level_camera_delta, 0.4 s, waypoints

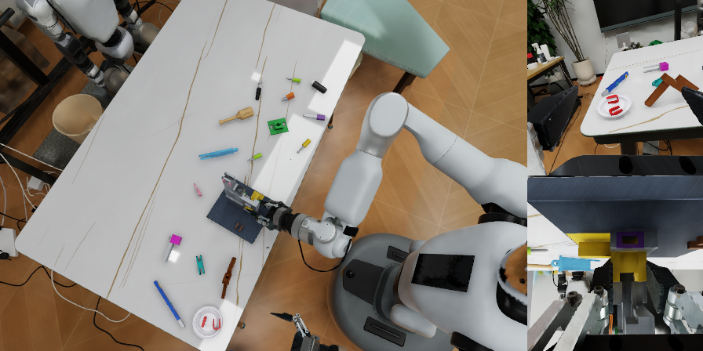R -39 1058 244, -74 52 43, -50 1 -86, 32. L 2 962 -120, -94 3 33, 33 24 91, 102. Camera 1100, 0 95 31, 100 0 0

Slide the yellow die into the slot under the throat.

R500499498500500500515
